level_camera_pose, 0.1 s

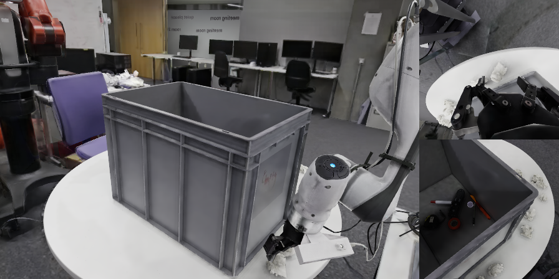R 235 583 600, -9 97 24, -96 -2 -27, 87. Camera 649, 2 37 93, 100 -5 0
R559646400491597524404498473087

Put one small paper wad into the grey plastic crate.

R558651403492596526403499475087
